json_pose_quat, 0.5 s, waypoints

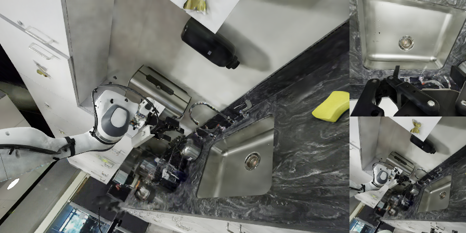R 495 156 335, 23 22 -95, -14 97 19, 88. Camera 125 -447 484, 60 79 -13, 36 -41 -84
{"arm": {"position": [0.495, 0.156, 0.335], "rotation": [0.122, -0.059, 0.985, 0.102], "gripper": 0.088}}

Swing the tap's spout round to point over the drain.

{"arm": {"position": [0.616, 0.273, 0.295], "rotation": [0.381, -0.176, 0.905, 0.073]}}
